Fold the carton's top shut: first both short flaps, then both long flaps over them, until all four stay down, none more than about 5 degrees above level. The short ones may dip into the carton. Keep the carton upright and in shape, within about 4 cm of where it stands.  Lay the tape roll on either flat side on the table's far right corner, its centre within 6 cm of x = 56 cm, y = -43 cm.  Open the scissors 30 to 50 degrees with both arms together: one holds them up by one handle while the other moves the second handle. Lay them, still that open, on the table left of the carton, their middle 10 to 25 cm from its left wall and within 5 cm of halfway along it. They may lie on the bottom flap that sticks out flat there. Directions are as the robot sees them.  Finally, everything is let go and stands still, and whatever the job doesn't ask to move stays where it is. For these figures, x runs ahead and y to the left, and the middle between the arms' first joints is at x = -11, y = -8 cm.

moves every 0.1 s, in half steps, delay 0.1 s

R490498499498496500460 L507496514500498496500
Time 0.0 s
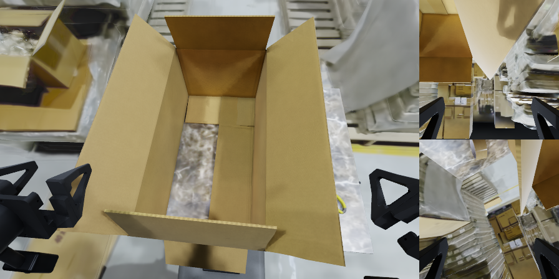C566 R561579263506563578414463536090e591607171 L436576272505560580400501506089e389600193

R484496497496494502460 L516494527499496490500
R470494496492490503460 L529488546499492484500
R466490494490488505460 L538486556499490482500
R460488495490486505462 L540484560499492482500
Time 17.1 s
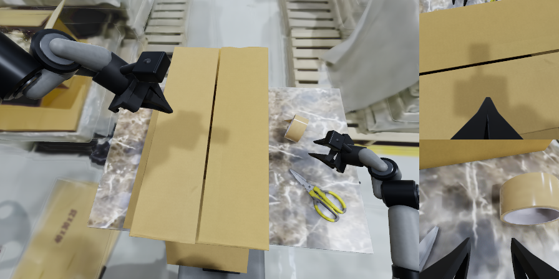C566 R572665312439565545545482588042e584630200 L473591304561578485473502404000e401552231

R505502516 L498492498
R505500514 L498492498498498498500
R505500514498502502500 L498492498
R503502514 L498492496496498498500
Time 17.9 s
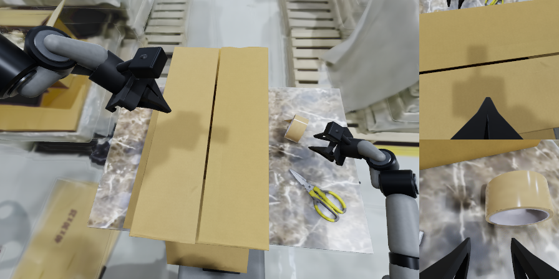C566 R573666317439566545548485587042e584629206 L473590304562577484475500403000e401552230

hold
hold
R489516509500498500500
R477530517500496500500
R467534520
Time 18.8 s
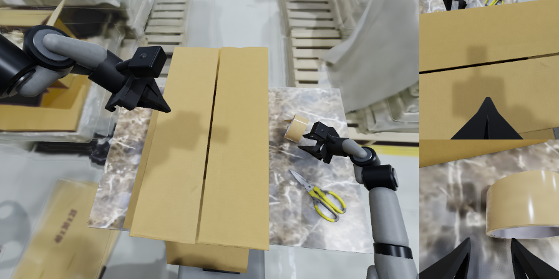C566 R567674321439567542547487588042e581630211 L473590304562577484476500403000e401552230

R491506511
R493504508
R491506509
R489508511
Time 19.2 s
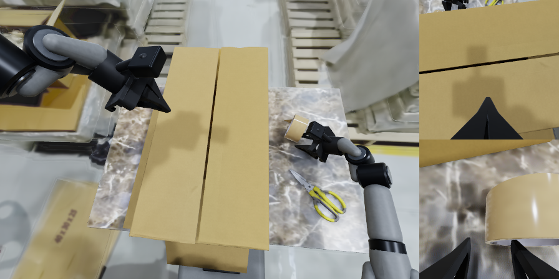C566 R566676323438567542546487588042e580630212 L472590304562577484476500403000e401552230

R489508511
R493504508
R496500506
R498498504
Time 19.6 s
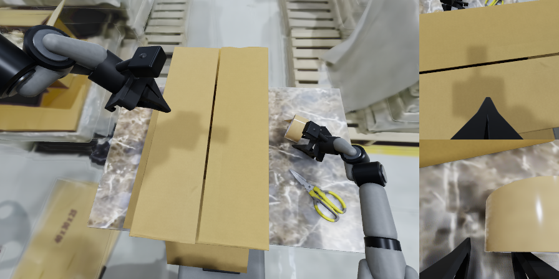C566 R564678324438567542546487588042e579631214 L472590304562577484476500403000e401552230

R498498504
R498498504
R496498502
hold
hold
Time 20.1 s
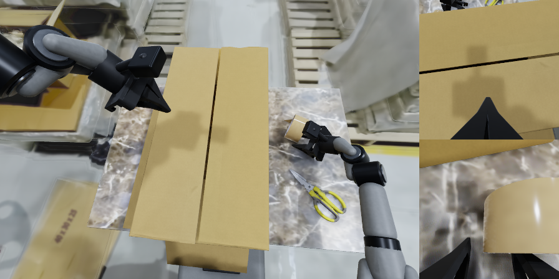C566 R564678324438566542546487588042e578631214 L472590304562577484476500403000e401552230

hold
R500500500500500500460
R500500500500500500460
R500500500500500500474
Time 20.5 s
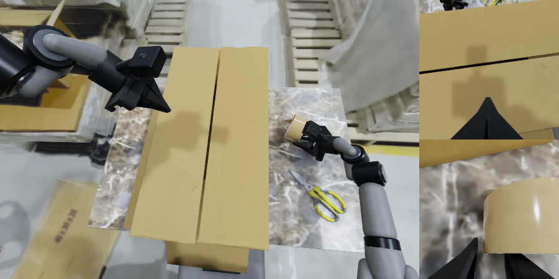C566 R564677324438566543546487588012e578631214 L472590304562577484476500403000e401552230

R500502500500500500489
R500500500500500500489
R500500500500500500489
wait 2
R500490500500498496490
R502482500501494492490
R506472504503488482490
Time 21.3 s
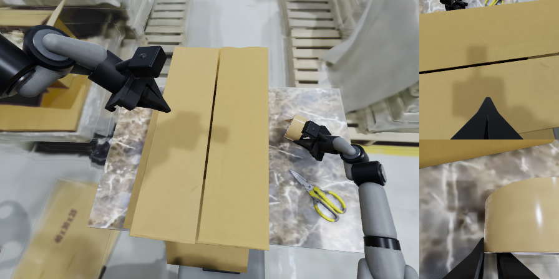C566 R564677324439567542545486588012e579630214 L472590304562577484476500403000e401552230

R517468509502486472490
R521466519502482468490
R525470522502480466490
R531478522502480464490
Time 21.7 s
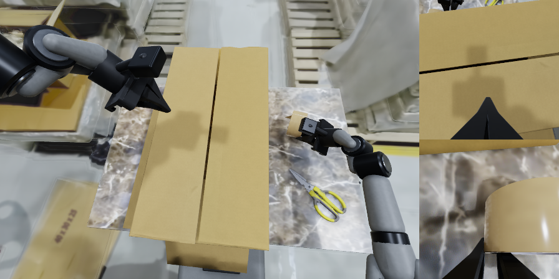C566 R566673327448577538532477592012e582626217 L472590304562577484476500403000e401552230

R535484520502482464490
R533484520502482466490
R533484522502482466490
R533482522502482466490
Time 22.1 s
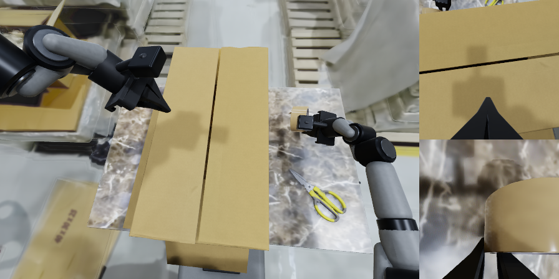C566 R571671331464587533513469594012e583619223 L472590304562577484476500403000e401552230

R531480522502482466490
R532480524502482466490
R530482524502482468490
R528486524502482468490
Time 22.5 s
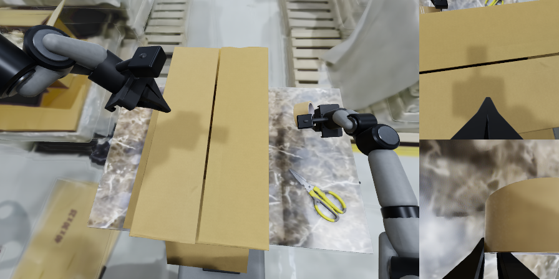C566 R578669335483593531492467594012e583613228 L472590304562577484476500403000e401552230

R526488526504484468490
R526492528504484468490
R528494528504482468490
R528496528504482468490
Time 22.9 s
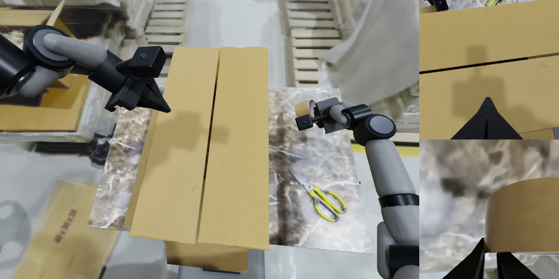C566 R584669339502595531473470592012e581609233 L472590304562577484476500403000e401552230

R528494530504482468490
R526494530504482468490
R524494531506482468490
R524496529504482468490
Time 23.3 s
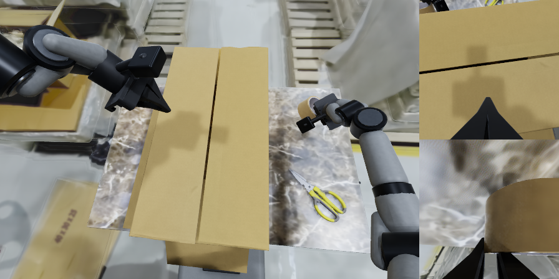C566 R590670344520592535454478586011e577606239 L472590304562577484476500403000e401552230

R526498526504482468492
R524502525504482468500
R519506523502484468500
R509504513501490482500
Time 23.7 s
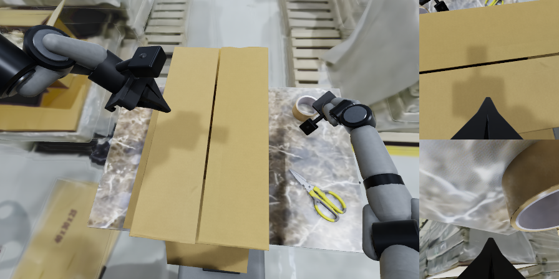C566 R596670349537583541439489579000e574604243 L472590304562577484476500403000e401552230

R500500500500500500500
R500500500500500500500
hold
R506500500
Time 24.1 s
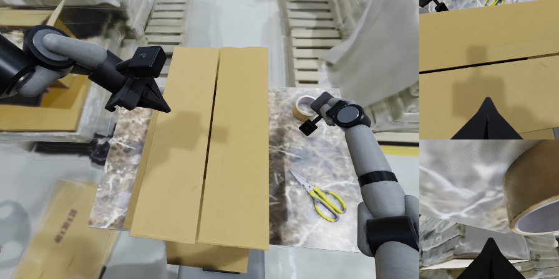C566 R596671350539582542437491577000e572604244 L472590304562577484476500403000e401552230

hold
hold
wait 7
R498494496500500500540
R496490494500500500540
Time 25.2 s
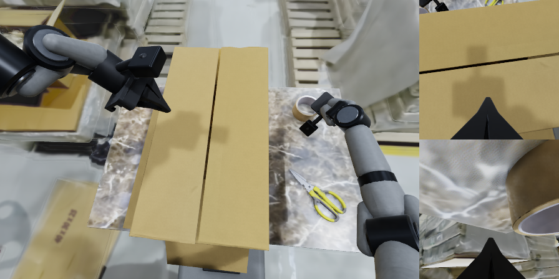C566 R596671350540582542436492577005e572603244 L472590304562577484476500403000e401552230

R493480486500500500532
R495476478498502498512
R488480475497496492500
R481484479499492490500
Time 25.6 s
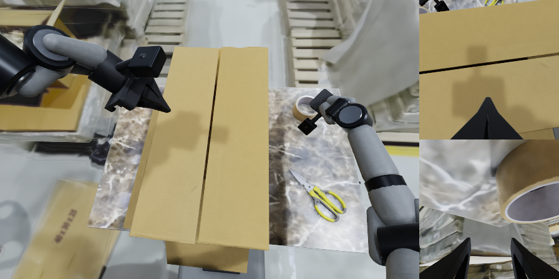C566 R592665349539581544434491575042e576603240 L472590304562577484476500403000e401552230

R487496483500494494500
R489502487499494492500
R489502489499492490500
R481502491499490490500
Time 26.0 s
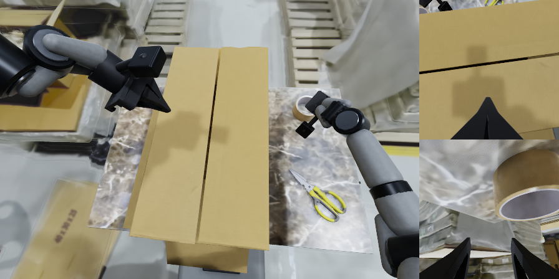C566 R588663347540579547429494570042e580603237 L472590304562577484476500403000e401552230

R489502491499492492500
R493502490499494492500
R497504492500498494500
R494504492500496494500
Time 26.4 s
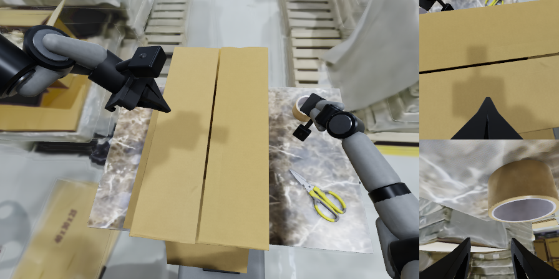C566 R585662347541576550425497566042e580603236 L472590304562577484476500403000e401552230

R492502493502496494500
R490502493502494494500
R498504494
R504504494
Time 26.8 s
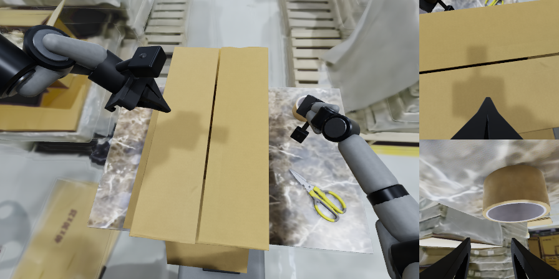C566 R582662346541574552422499563042e581604235 L472590304562577484476500403000e401552230

R504504496
R504504496
R502504496
R502504496
R502502496
hold
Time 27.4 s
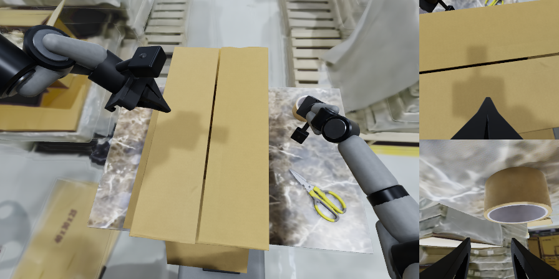C566 R583663346542574552422500563042e581604235 L472590304562577484476500403000e401552230

hold
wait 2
R511518509
R521534523
R522542527
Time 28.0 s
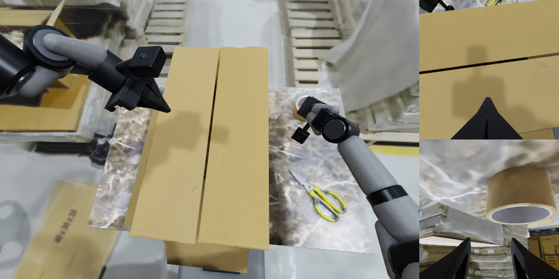C566 R585665347543574552422501563042e580604236 L472590304562577484476500403000e401552230

R510528527
R504516528
R502508526
R501506520
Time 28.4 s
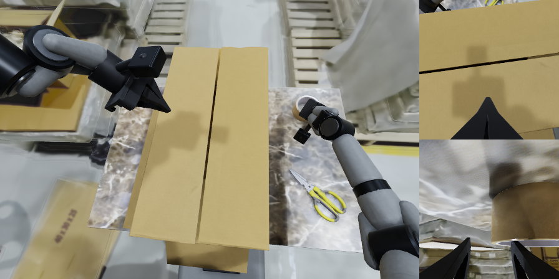C566 R589673350543574551423501563042e574607240 L472590304562577484476500403000e401552230

R497504514
R499504512
R501504514
R501504514
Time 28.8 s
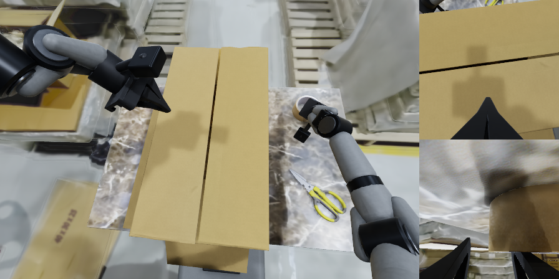C566 R590675352543574551423501563042e570607244 L472590304562577484476500403000e401552230

R499504514
R497504514
R495500508
R492498504
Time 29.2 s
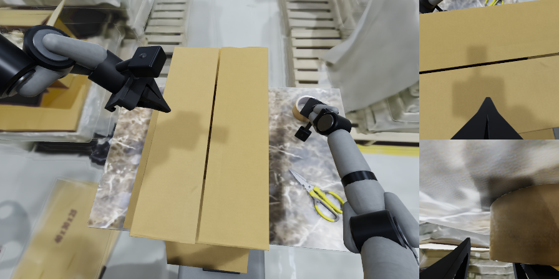C566 R591676354543574552423501563042e567606246 L472590304562577484476500403000e401552230

R494498502
R494498502
R494498502
R494498504
R494498502
R494498504
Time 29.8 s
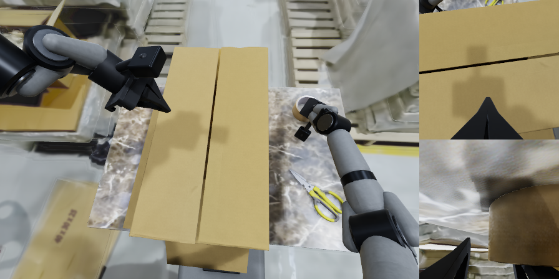C566 R591676354543574552422501563042e567606246 L472590304562577484476500403000e401552230

hold
hold
hold
hold
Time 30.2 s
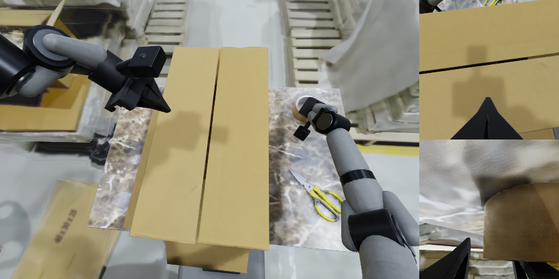C566 R590676355542574552422500563042e566606247 L472590304562577484476500403000e401552230

hold
hold
hold
R500500500498500500460
